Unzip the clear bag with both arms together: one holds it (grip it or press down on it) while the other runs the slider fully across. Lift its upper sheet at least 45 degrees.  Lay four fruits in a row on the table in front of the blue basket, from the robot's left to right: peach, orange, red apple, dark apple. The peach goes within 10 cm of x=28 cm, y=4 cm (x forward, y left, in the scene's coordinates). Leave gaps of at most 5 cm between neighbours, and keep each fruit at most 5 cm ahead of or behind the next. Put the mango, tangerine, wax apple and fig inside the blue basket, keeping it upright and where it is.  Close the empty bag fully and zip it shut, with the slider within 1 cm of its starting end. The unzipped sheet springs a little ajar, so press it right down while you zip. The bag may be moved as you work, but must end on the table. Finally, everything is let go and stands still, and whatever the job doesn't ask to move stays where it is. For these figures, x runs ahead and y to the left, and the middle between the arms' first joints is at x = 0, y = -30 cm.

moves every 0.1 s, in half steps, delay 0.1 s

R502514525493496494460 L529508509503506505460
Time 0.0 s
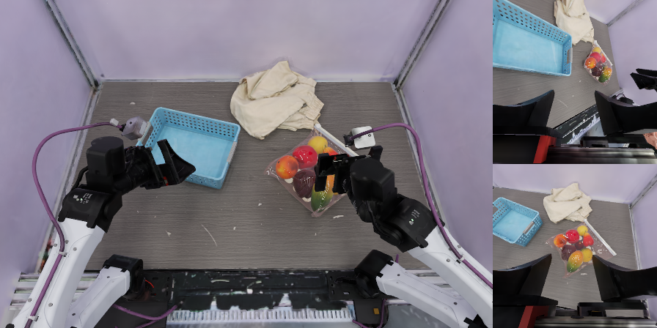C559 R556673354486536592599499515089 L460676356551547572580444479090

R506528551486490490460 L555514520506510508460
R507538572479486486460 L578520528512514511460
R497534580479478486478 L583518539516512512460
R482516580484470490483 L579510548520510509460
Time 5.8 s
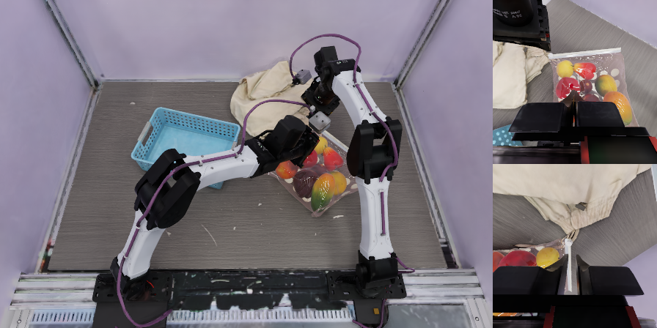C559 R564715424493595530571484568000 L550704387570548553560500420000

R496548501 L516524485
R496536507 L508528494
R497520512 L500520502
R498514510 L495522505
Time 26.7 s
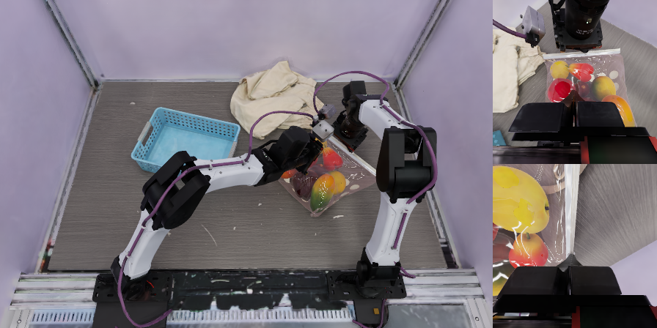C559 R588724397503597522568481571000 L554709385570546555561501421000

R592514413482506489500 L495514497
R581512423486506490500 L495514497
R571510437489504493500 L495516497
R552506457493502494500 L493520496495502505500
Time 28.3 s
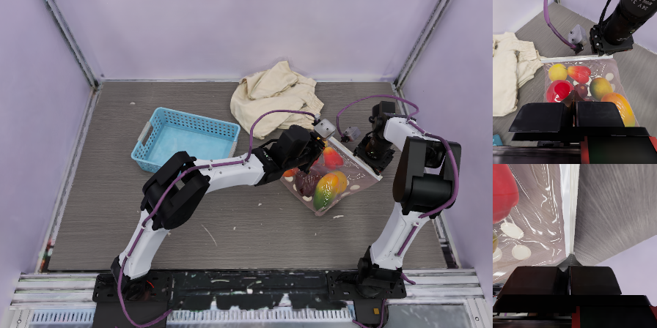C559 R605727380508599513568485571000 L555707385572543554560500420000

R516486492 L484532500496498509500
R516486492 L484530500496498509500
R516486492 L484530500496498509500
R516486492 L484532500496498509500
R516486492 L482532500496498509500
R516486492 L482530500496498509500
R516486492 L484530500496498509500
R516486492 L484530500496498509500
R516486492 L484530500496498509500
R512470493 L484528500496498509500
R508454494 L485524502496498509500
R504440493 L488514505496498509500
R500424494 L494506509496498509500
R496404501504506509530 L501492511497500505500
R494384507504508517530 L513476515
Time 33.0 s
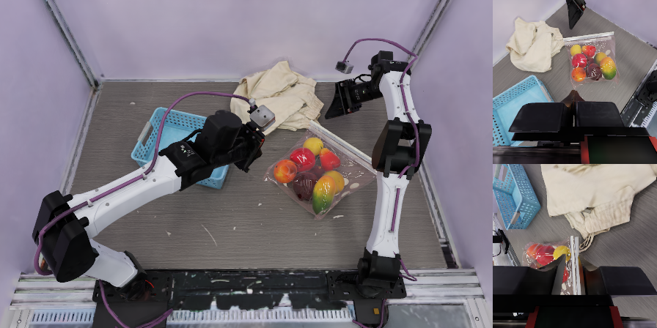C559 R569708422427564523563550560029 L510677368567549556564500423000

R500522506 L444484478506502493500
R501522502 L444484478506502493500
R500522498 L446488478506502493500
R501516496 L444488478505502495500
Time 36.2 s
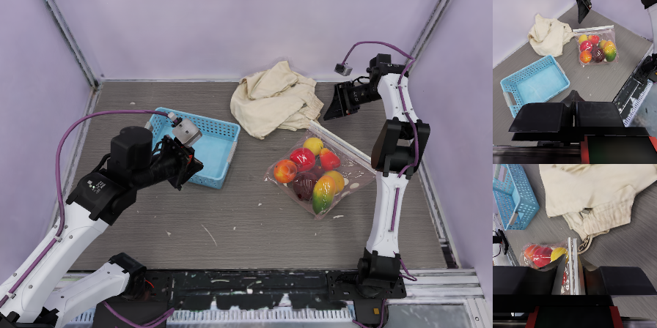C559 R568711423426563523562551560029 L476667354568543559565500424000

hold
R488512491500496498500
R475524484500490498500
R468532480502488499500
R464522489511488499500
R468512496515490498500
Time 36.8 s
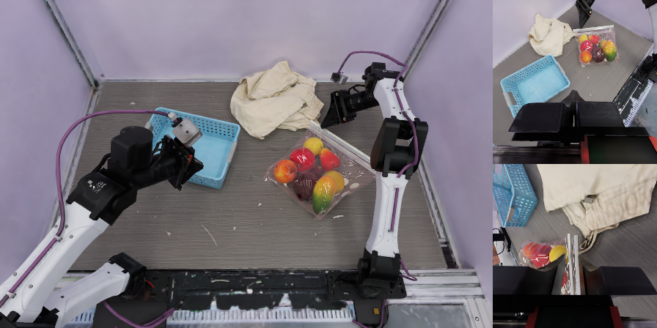C559 R566719419425564517560556557029 L476667354568543559566500425000

R475504502519494499500
R480486505519496499500
R481476503517496498500
R480454507515496498500
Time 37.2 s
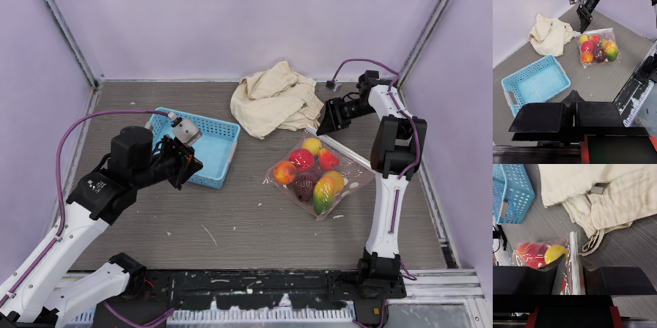C559 R563723416425563517559554560029 L476667354567544560566501425000

R479438509514496495500
R480420507512496495500
R480404505512498493500
R479384503513498491500
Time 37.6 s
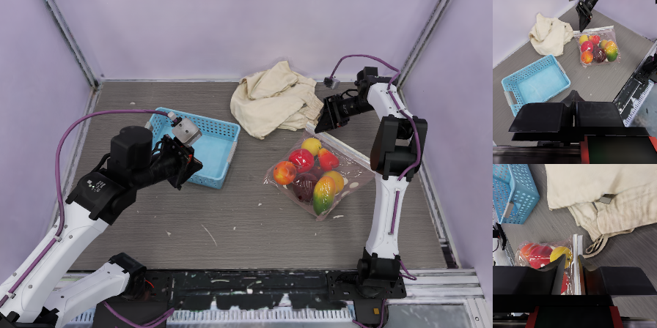C559 R561718416424563517558552563029 L476667354567544560566501425000

R476372496513500489500
R467362486516500485500
R459360473517500482500
R452364461520502476500
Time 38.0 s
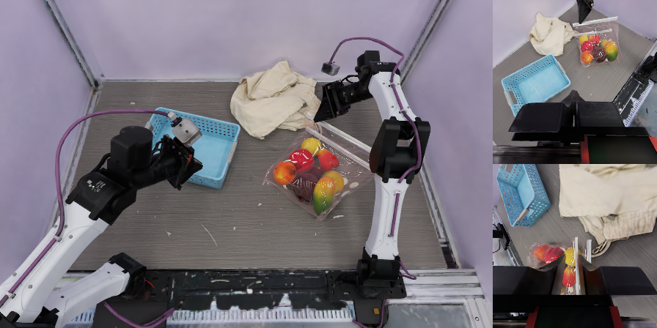C559 R557700415427565521559545567029 L476667354567544560566500425000

R445370455523502473500
R440382450524504471500
R440400444524504471500
R439422439522508470500
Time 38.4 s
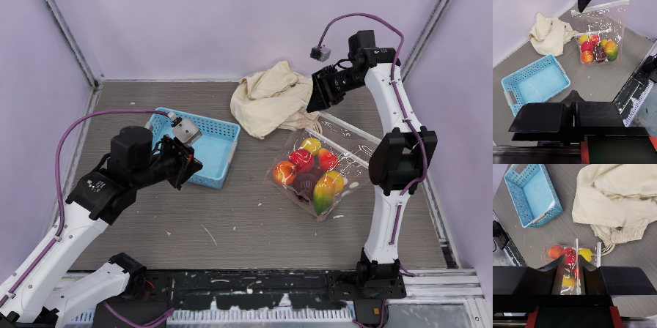C559 R546680407434570527561529574029 L476667354567544560566500425000

R439436439522510468500
R443446449526510471500
R446450460529510474500
R459460473526512478500
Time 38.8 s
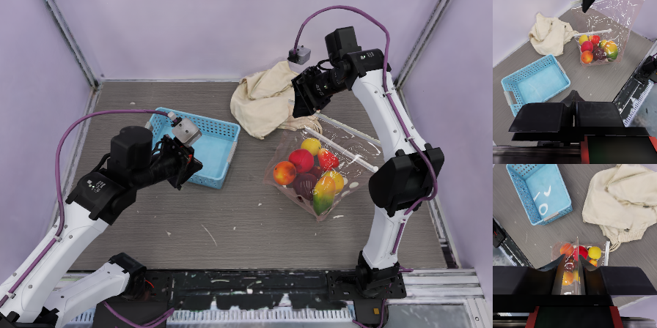C559 R534671394442575531562515577029 L476667354567544560566500425000

R458468477526514478500
R454472476528514480500
R460478480525514482500
R460478478527514484500
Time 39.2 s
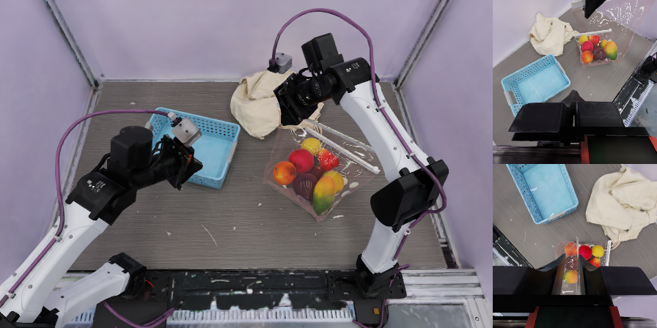C559 R527669386449578536562504578029 L476667354567544560566500425000

R461478482529514484500
R462484480528514486500
R459484482528512488500
R475454502522514493500
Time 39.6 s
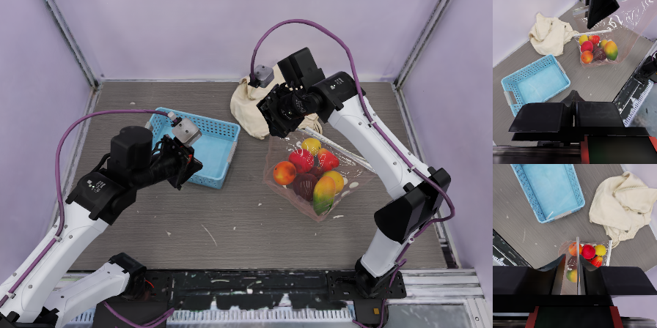C559 R518668377455579542561492579029 L476667354567544560566500425000

R490424524517516498500
R499396537514516501500
R496396540510514502500
R502452525499510496500
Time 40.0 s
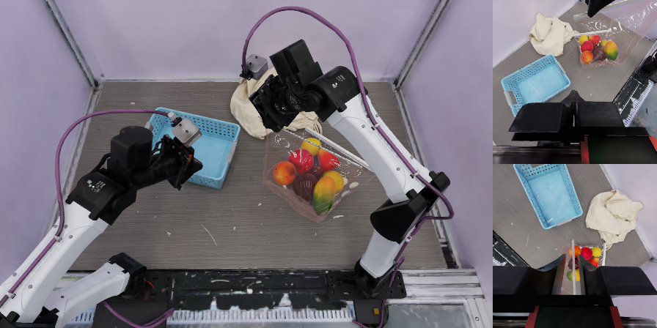C559 R515651378453572551563487577029 L476667354567544560566500425000

R508500516494510490500
R514528510491510487500
R511522513494510490500
R503514521500510494500
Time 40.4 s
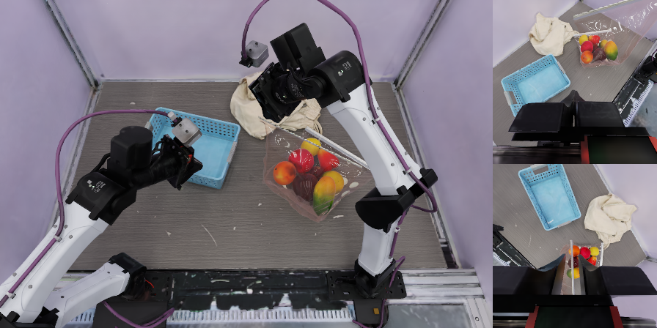C559 R516650377455576548562488577029 L476667354567544560566500425000

R500510525503510497500
R500506525504508499500
R500500518504506499500
R499496514504504501500
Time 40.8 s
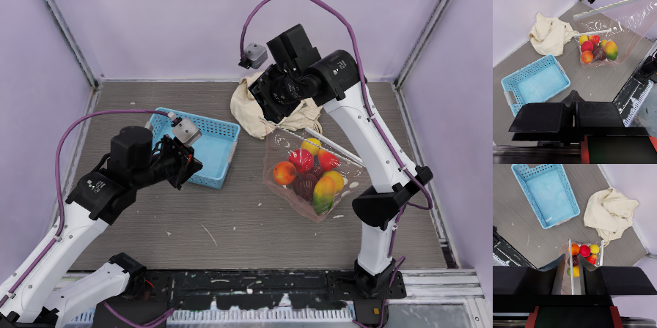C559 R516652379459577549565487575029 L476667354567544560566500425000

R497496512
R496496507
R497492503
R498492501
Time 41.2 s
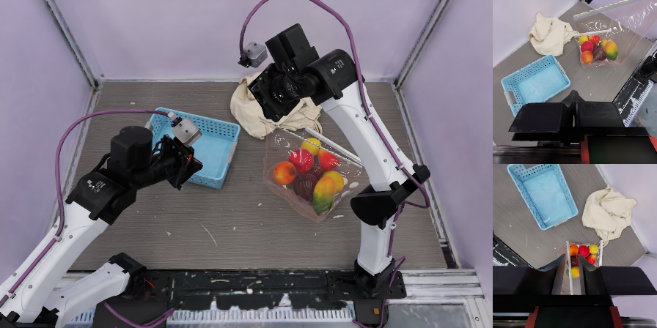C559 R516652380460577550566486574029 L476667354567544560566500425000

R498494500
R498496500
R500498498
hold
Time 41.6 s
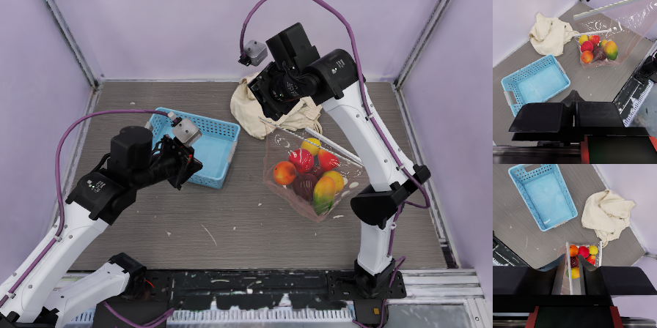C559 R516651380459576550566486574029 L476667354567544560566500425000

hold
R515486514501502504500
R532470529502504509500
R558466533500510516500
R575478521493512521500
R570494501489510520500
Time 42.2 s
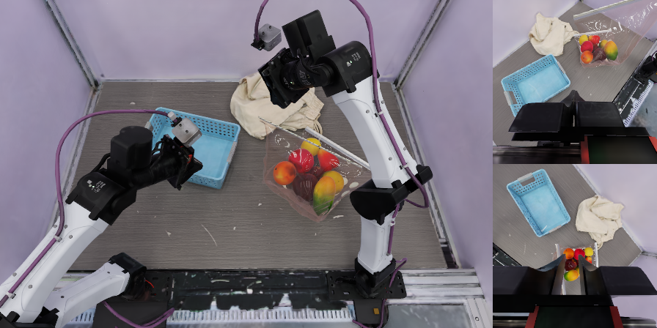C559 R524647388459572556573489568029 L476667354567544560566500425000

R568486490488510524540
R565474487489510526540
R563474487489508526537
R565504485476510521511
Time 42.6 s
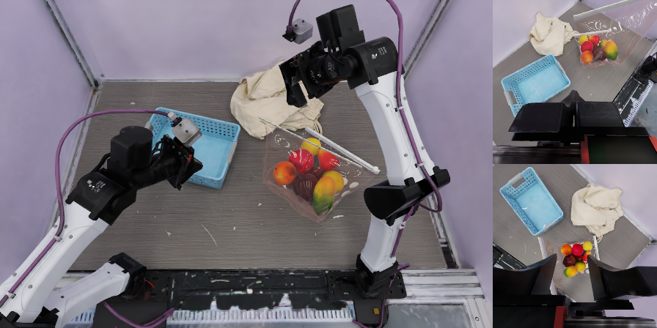C559 R538647391459572556580499560071 L476667354567544560566500425000

R561530478468510515507
R539534468467506510500
R531554465461506507500
R528574464456506503500
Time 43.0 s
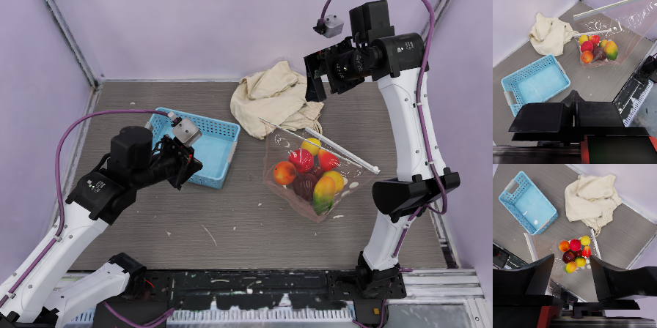C559 R548648391460575553585508552078 L476667354567544560566500425000

R522574468458504504500
R530588464454506501500
R528590462454508501500
R523584458456506502500
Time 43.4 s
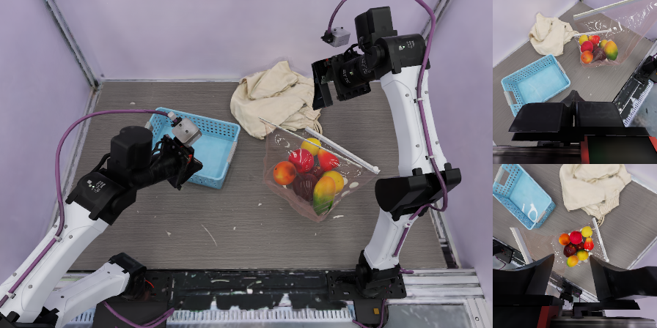C559 R553659389463583542588516546078 L476667354567544560566500425000

R526580453458508502500
R525576449458508502500
R523574448460508502500
R522568444462510503500
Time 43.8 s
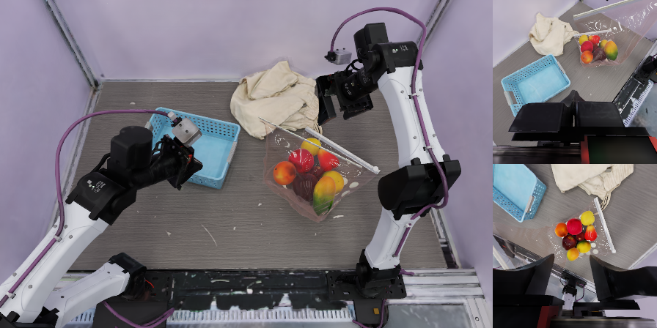C559 R559671386467590528591522536078 L476667354567544560566500425000

R522568437462510505500
R517558438464510505500
R515552432466510506500
R512546429466512506500
